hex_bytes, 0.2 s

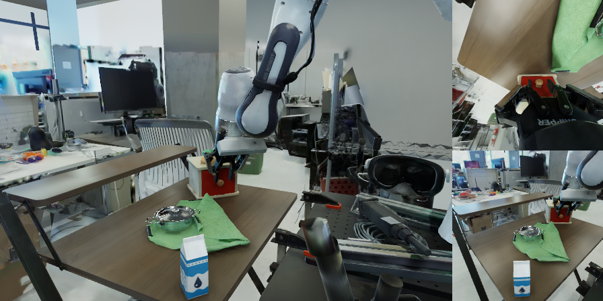R -9 277 889, -11 94 32, -94 0 -34, 46. Camera 356, 0 21 98, 100 0 0

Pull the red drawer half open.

8007FE86A800800800796
